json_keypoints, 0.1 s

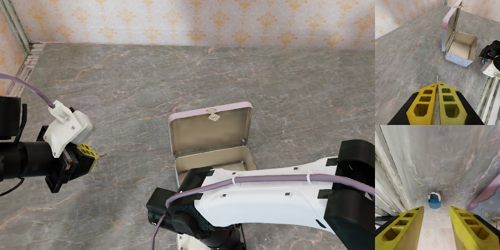R 127 -87 28, 11 -35 -93, 98 20 4, 42. L 231 193 170, 50 -60 -62, -77 -64 0, 0. Camera -98 -19 697, 62 6 -78, 7 -100 -2
{"right": {"points": [114.5, -44.8, 140.0, 96.7, -93.3, 27.3, 157.9, -80.9, 29.6]}, "left": {"points": [171.4, 264.9, 245.3, 223.4, 186.2, 170.4, 239.1, 199.3, 170.3]}}

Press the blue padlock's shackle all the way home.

{"right": {"points": [114.5, -43.2, 137.2, 94.2, -97.2, 27.4, 154.8, -83.1, 26.9]}, "left": {"points": [171.3, 264.9, 245.2, 223.4, 186.3, 170.3, 238.8, 199.1, 170.2]}}
